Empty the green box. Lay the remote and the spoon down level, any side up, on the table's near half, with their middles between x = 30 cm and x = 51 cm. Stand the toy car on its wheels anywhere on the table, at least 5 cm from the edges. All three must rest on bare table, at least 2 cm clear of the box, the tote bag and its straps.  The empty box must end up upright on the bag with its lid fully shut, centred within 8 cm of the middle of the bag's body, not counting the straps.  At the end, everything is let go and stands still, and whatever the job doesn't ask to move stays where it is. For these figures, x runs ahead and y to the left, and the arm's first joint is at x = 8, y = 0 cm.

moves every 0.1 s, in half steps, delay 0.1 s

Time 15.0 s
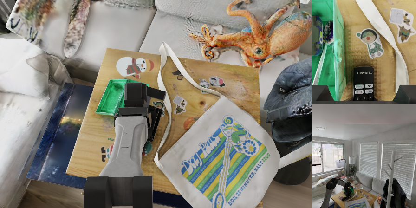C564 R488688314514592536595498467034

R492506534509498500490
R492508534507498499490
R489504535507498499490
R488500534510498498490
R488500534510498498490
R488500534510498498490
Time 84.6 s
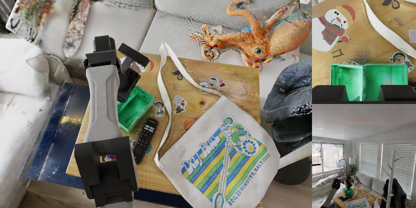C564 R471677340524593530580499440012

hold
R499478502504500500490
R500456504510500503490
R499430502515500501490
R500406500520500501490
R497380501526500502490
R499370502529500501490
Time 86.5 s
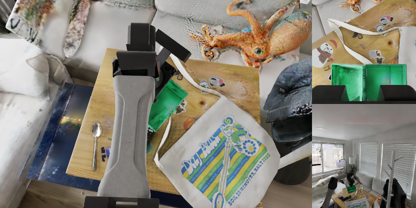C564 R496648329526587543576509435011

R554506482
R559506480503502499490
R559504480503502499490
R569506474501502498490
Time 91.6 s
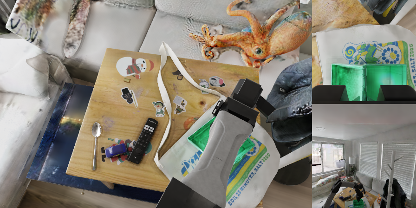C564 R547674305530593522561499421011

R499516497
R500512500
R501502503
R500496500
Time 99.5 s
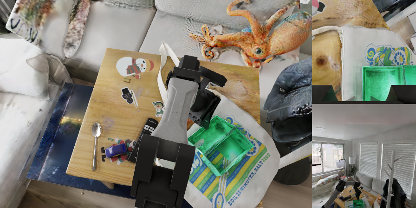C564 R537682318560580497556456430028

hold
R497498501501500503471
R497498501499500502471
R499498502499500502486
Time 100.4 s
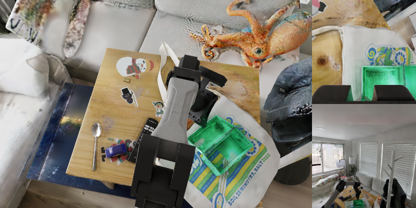C564 R537682318559580497556456430005

hold
hold
hold
R494488504513500509495
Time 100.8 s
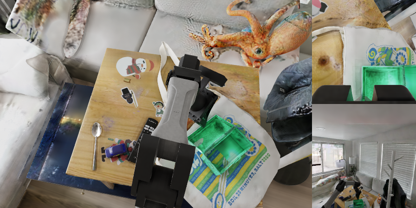C564 R536682318559581498557457430005

R487476512527500518495
R487464513539500529495
R486454515549500536495
R486446520555500538495
R487442522556498537495
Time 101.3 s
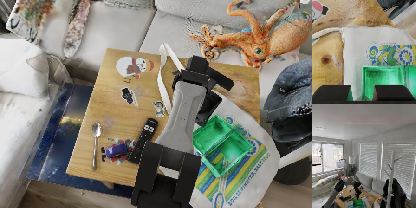C564 R536680318548587507560473424005

R489442521556498535495
R489442517556498535495
R493440514556498535495
R495440511555498534495
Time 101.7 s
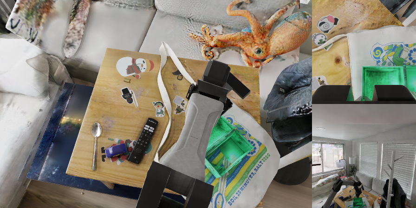C564 R535673319529591531561507421005

R496440509555500534495
R496440507556500532495
R496442503556500532495
R498442499556502532495
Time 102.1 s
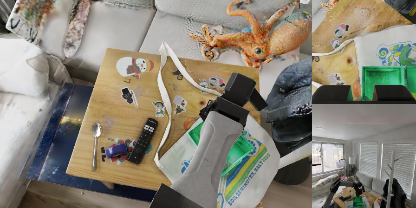C564 R536668319515586548557532424005

R502444496555502534495
R504446493555502534495
R505448489553500533495
R504450487551500532495
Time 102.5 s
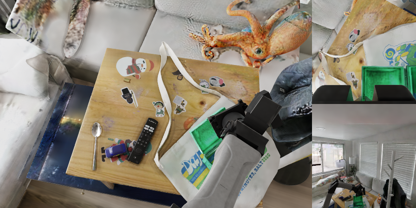C564 R538663317501573568547560435005

R508454484551500532495
R507458481552502530495
R508462479550502529495
R511466479547502528495
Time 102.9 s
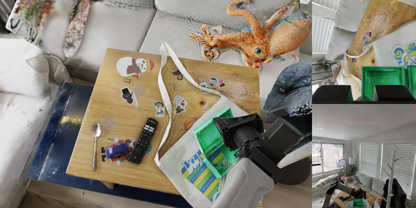C564 R540659315489553584532582452005

R510472480543502526495
R510476480539502524495
R508480484536502522495
R508484488534500521495
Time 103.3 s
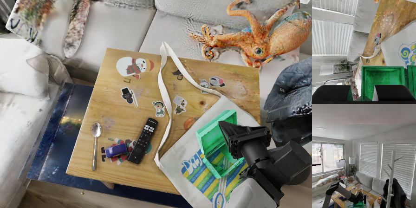C564 R543656311485533593519593469005

R505486489531500518495
R505490489528500516495
R504492488524502514495
R504494488522502513495
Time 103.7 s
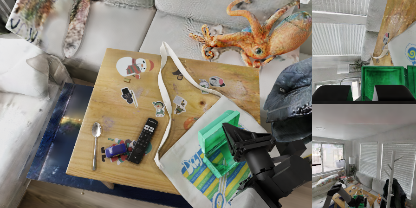C564 R545654309482518597508598483005

R504494487521502512495
R504496487521502512495
R504500487517504511495
R503504486513504506495
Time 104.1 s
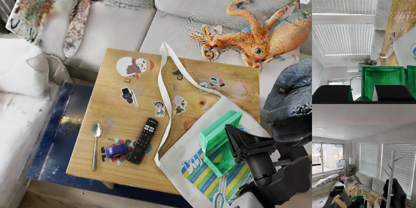C564 R546654308480507598501600493005

R504508484511506505495
R503510486507506504495
R502510487505506503495
R498510490501506503495
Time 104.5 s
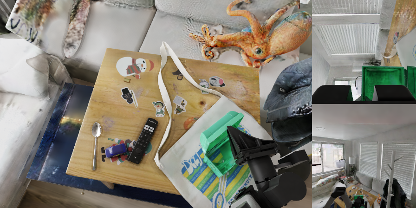C564 R547654307480501598498600498005

R497510492501506503495
R496512494499506502495
R496512494499506502495
R498512495
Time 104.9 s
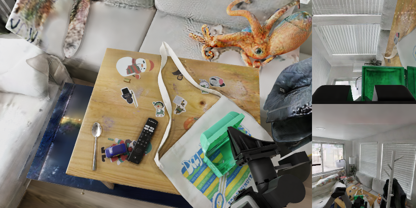C564 R547654306481500598498600500005

R497510496
R497510496
R496510498
R496510498
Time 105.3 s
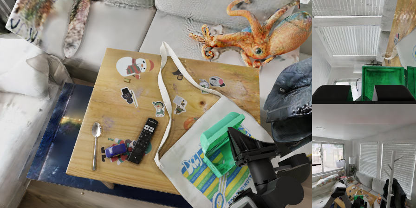C564 R548654306482500598498600500005

R496510498
R504516488
R510520480
R516520472
R519520467
R519522467
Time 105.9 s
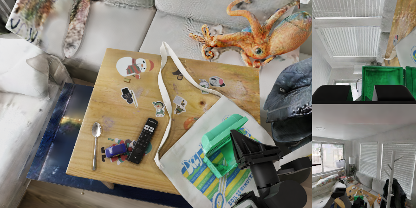C564 R550653303483499599499600500005

R518524469
R519526471496498503506
R519526471
R518528478497498501509
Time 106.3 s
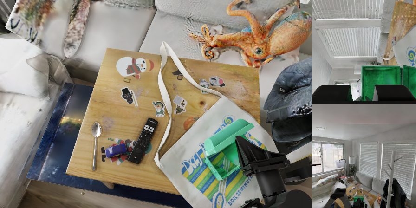C564 R552654299484499599498600500006

R516528481
R513530487497498501514
R510530489
R505526494
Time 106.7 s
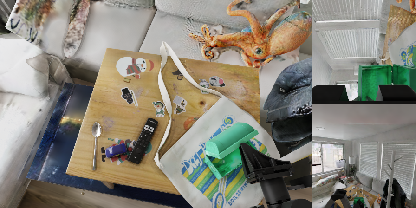C564 R555657296485500599496600499018

R505514494501496494492
R506514492502496492500
R509516491503496490504
R512518490503496490507
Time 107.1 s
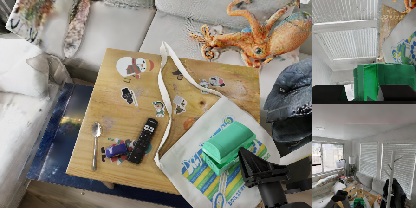C564 R556663294484501599492600497016

R514516489504496487500
R520504483505496485500
R526498479505496485500
R533482470506496483500
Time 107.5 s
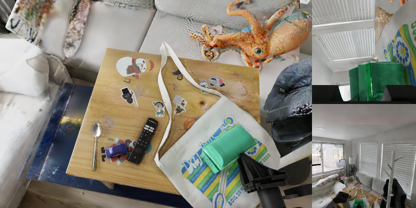C564 R557668291484502599489599496020

R539468466507496481500
R535448470506494483500
R527434478505494485500
R515418487504494488500
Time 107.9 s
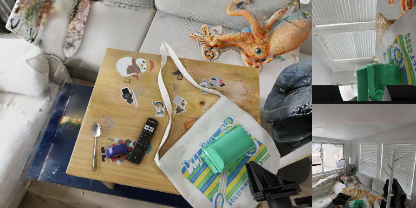C564 R563666285485501599493600498020

R511400492502494492500
R509404496503494490500
R510422498504496487500
R507448499504496488500
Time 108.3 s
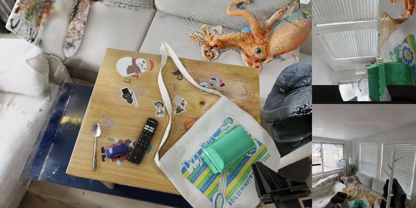C564 R564659284484501599493600498020

R504460500502498492500
R504462502502498492500
R504460502503498490500
R504462500504498488500
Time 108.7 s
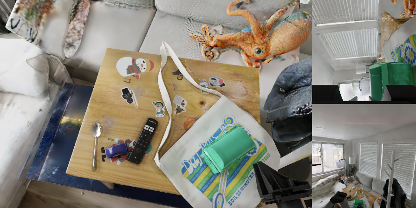C564 R564658284483501599491600498020

R504468500504498488500
R502482501502500492500
R500494500
hold
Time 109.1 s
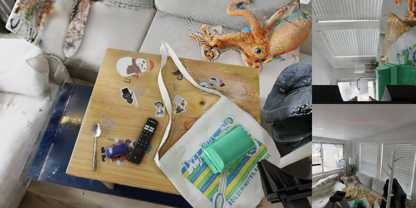C564 R565653284482500598497600500020

R500504500
R500504500
R500504500
hold
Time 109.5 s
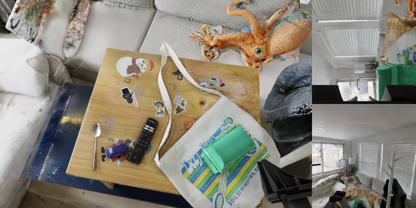C564 R565653284482500598497600499020

hold
hold
hold
hold
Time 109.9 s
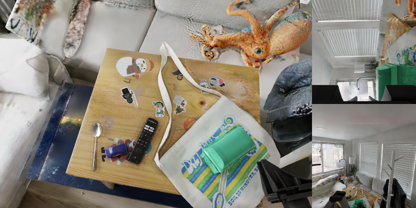C564 R565653284482500598497600499020

hold
hold
hold
hold
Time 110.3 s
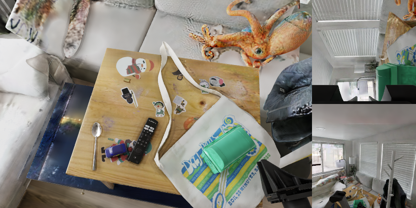C564 R565653284482500598497600499020

hold
hold
hold
hold
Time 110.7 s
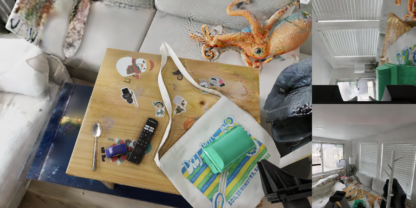C564 R565653284482500598497600499020

done
